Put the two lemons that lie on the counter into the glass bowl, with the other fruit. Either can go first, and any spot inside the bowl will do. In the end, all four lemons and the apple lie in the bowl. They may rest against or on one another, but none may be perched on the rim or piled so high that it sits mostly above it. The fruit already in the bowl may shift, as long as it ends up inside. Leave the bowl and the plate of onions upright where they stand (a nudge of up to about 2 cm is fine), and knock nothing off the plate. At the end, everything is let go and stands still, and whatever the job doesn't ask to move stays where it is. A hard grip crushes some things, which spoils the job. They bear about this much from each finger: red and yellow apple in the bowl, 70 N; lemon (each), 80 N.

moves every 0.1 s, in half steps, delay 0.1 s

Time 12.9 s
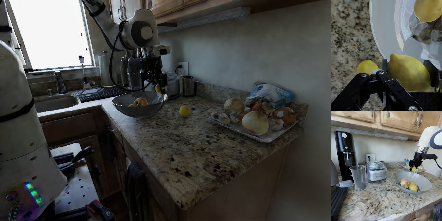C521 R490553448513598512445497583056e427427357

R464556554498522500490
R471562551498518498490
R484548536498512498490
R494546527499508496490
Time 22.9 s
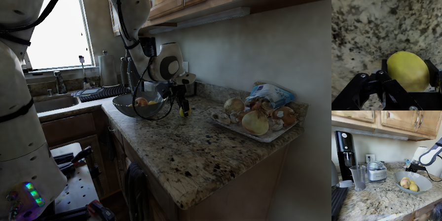C521 R521582446519597516474490596057e451445372

R511512506499502496460
R509512506499502496460
R507510506
R505506503
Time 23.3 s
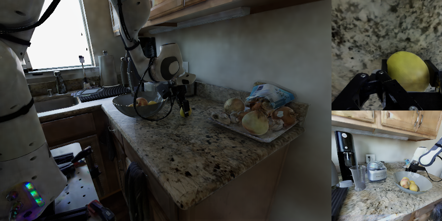C521 R522583446521597515474491596057e451445373

R502506502
R502506500
R500506500
R500506500
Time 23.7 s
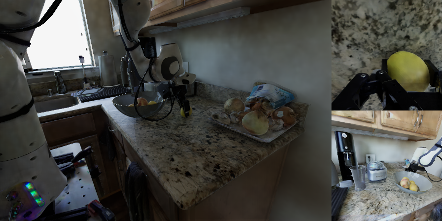C521 R522583447522596515474491596057e450445373

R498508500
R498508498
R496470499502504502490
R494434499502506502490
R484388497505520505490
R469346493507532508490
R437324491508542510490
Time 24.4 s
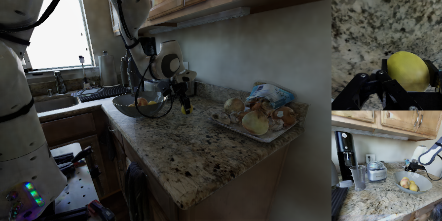C521 R524577448523596516479489597056e448443372

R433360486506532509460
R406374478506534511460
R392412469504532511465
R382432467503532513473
